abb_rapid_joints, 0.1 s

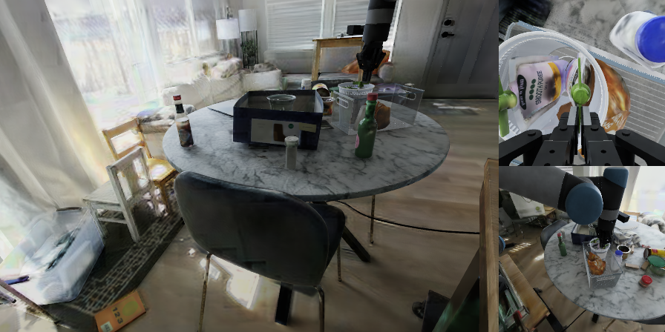R joints -227 -69 92 -112 -86 -28, 524 -339 173, 3 7 -100, -33 -94 -7, 3. Camera 277 586 334, 58 -66 -49, -77 -63 -7
MoveAbsJ [-226.8,-68.8,92.3,-111.6,-86.2,-27.7], vmax, fine, tool0;
g_MoveTo 2.6;

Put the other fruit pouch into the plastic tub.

MoveAbsJ [-226.8,-68.6,92.5,-111.9,-86.2,-27.6], vmax, fine, tool0;
g_MoveTo 0.0;
